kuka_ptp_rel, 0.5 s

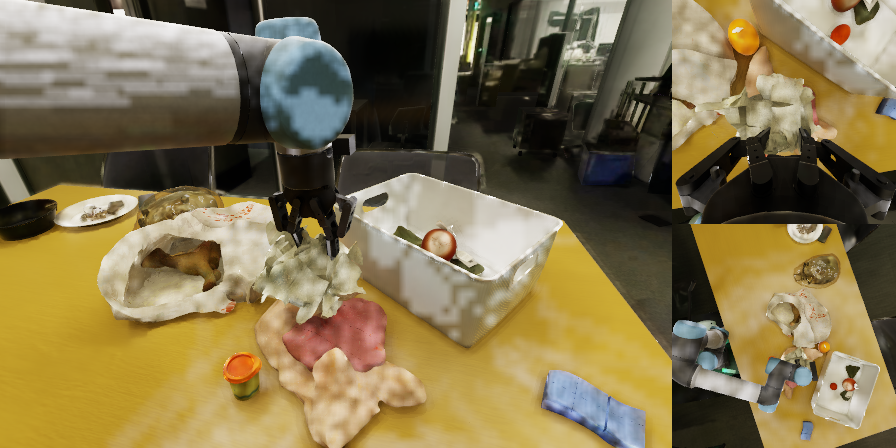R joints -208 -87 95 -99 -94 -27, 514 -141 192, -1 -7 -100, -2 -100 7, 38. Camera 116 -335 470, 81 33 -48, 36 -93 -3

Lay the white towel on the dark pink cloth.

PTP_REL {A1 -0.25, A2 -0.03, A3 0.20, A4 -0.23, A5 0.00, A6 0.01}
GRIP(0.1)
